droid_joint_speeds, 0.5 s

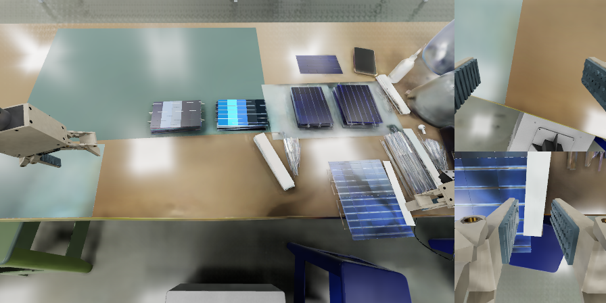R joints 74 64 81 97 -15 25 -15, 494 -480 49, 0 0 -100, 3 -100 0, 26. L joints -82 65 37 -113 -111 64 -92, 580 338 134, 16 6 -98, 34 -94 0, 76. Base. Head 0 62. Camera 382 0 542, 47 0 -88, 0 -100 1

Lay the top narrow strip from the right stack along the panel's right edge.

[-0.10, 0.02, 0.05, -0.15, 0.05, 0.07, 0.00, 0.66, 0.00, 0.00, 0.00, 0.00, 0.00, 0.00, 0.00, 0.00, 0.000, 0.000, 0.000, 0.00, 0.00]
